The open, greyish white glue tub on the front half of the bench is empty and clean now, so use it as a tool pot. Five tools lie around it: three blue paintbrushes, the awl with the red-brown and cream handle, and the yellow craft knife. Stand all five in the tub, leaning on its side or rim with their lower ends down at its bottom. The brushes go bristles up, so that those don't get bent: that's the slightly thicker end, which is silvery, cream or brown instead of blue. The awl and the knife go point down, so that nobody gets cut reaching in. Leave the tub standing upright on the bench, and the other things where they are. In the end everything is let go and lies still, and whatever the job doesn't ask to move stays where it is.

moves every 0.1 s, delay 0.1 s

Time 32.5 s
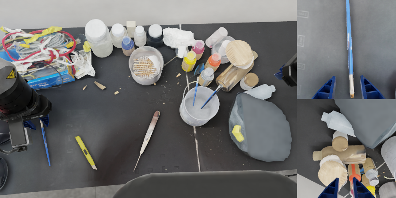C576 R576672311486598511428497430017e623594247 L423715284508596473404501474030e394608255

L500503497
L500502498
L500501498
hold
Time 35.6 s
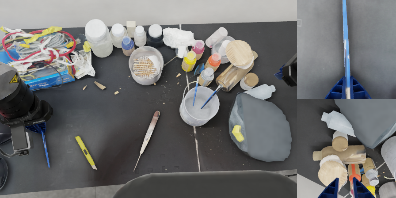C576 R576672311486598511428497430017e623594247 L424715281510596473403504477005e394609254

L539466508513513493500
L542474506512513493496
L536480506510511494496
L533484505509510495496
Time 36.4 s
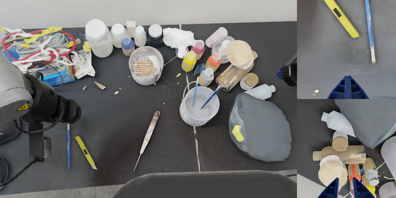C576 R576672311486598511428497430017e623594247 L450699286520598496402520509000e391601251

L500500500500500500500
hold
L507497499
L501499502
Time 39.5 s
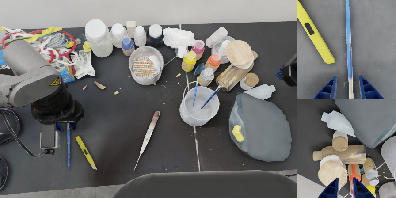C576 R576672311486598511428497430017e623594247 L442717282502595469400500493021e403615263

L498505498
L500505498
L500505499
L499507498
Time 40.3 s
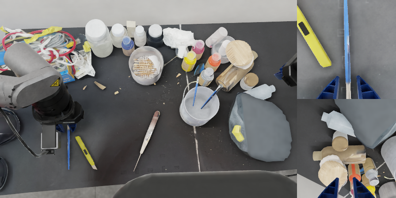C576 R576672311486598511428497430017e623594247 L442720282502595469400500492021e403616263

L500505499
L500504499
L500504499
L500500500
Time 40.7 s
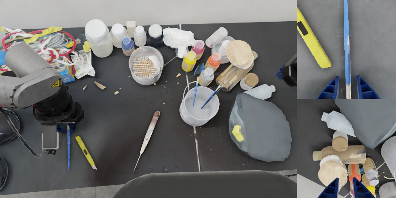C576 R576672311486598511428497430017e623594247 L442720282502595469400500492021e404617263

hold
L500499500
hold
L500500500500500500479
L500501500500500500479
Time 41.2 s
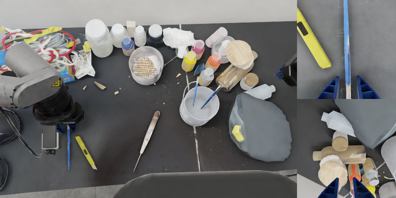C576 R576672311486598511428497430017e623594247 L442720282502595469400500492009e403616263

L503486501504502499492
L507470502508505497500
L524462508512508495500
L538463512514509494500
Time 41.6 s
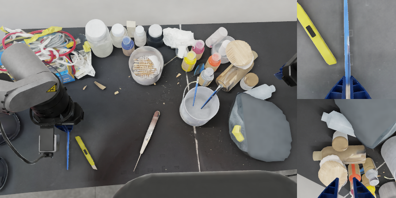C576 R576672311486598511428497430017e623594247 L444713282503597475400502497005e401612262

L541471511513509494496
L535478510511507496496
L533482508509507497496
L523487506506505497496
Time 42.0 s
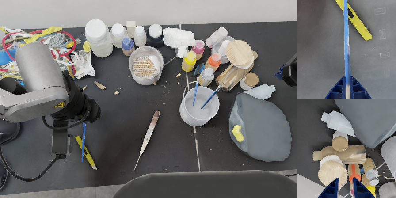C576 R576672311486598511428497430017e623594247 L460702287507599493401508510005e401607263

L521488505506504497496
L527485507508505497496
L535481508509507496496
L523487506506505497496
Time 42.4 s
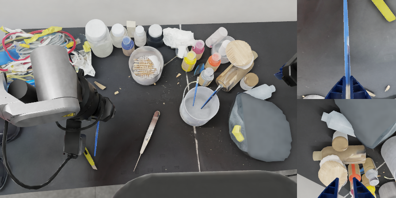C576 R576672311486598511428497430017e623594247 L469697289510599501402510516005e403606266

L522487505507505498496
L527485507508505497496
L534481507509507496496
L522487506506504498496
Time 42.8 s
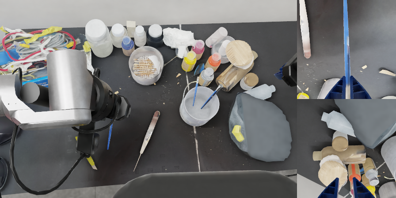C576 R576672311486598511428497430017e623594247 L480690293515598512404512525005e408605269

L523487505506505498496
L527485507508505497496
L532482507509506496496
L522487505507504497496
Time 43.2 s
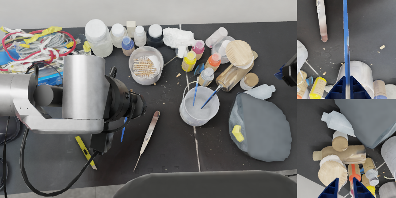C576 R576672311486598511428497430017e623594247 L490685296519596521406512532005e412605273

L518489504505504498496
L517491503505504498496
L517490504505503498496
L513492502504502499496
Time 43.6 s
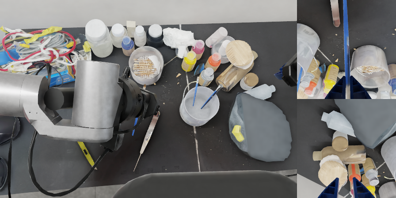C576 R576672311486598511428497430017e623594247 L497681297523594526408512537005e416605275

L511493503503502499496
L509495502502502499496
L507496502502502499496e505491503
L507496502e505490503
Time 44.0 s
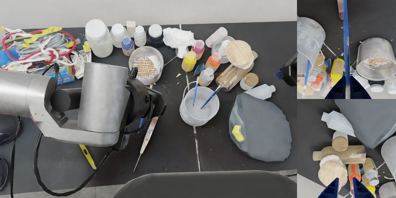C576 R576672311486598511428497430017e623594247 L500679298524593529409512540005e418604276

L505496502502501500496
L505497502
L505498501502501499496
L504498501
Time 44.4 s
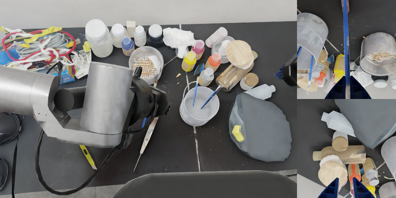C576 R576672311486598511428497430017e623594247 L503678299526592531410511541005e420602277

L502499499
hold
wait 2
L514493502505504498496
L526487506510507496496
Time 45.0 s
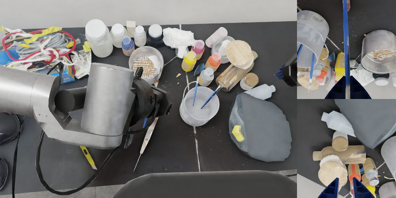C576 R576672311486598511428497430017e623594247 L504677299527591532410511543005e421602278

L532483506510508496496
L532483506509506497496
L531483508509505497496
L532486508508506497496
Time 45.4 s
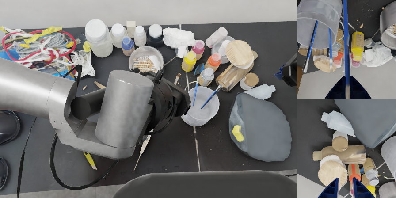C576 R576672311486598511428497430017e623594247 L518670302535583542416509553005e429602281

L534488509508506497496
L534489508509505497496
L534493507510506496496
L535497507510507496496
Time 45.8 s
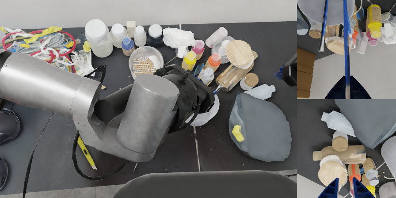C576 R576672311486598511428497430017e623594247 L530666306542577549420505560005e436603283

L524500505507505498496
L519510503507505498496
L520517503509506497496
L509530496504503499496
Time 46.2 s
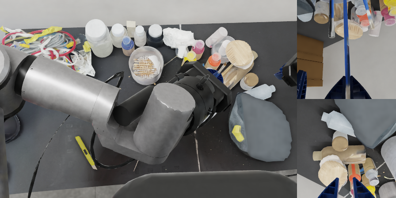C576 R576672311486598511428497430017e623594247 L541666308550568554426500567005e442607283

L497535493
L492537493
L492536493
L493532493
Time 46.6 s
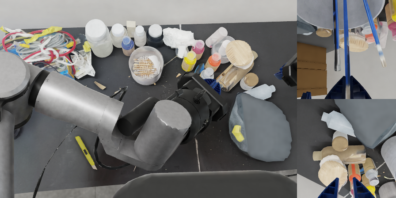C576 R576672311486598511428497430017e623594247 L541679306551566555427499568005e443616282

L494529493
L495524495
L495521495
L496517497
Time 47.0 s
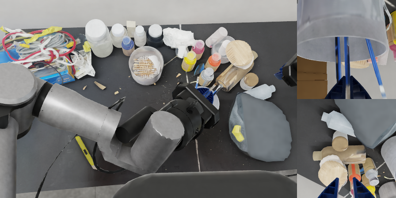C576 R576672311486598511428497430017e623594247 L539689304551566555427499568005e442623279

L496515496
L497509498500500500514
L499505499500500500514
L499502501500500500511
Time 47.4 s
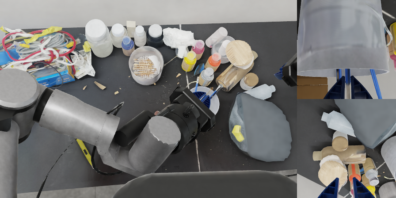C576 R576672311486598511428497430017e623594247 L538693303551566555427499568011e442626278

hold
hold
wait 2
L493489493
L486478486499500501500
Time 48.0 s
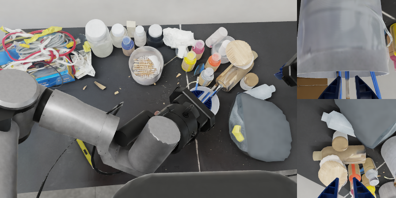C576 R576672311486598511428497430017e623594247 L537693302550567555427499568017e441624279

L486466484494500505500
L487460487491500509500
L492452491491501509500
L493453492491501510500
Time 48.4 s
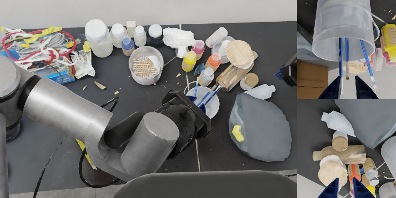C576 R576672311486598511428497430017e623594247 L530680294542579545427500568017e439613282

L498469498496501505500
L502486502
hold
hold
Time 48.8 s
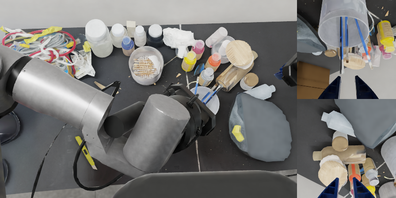C576 R576672311486598511428497430017e623594247 L530672294539582542427500568017e440604283

hold
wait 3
L486504497496496501519
L472509495493493501519
L465512495491492501510
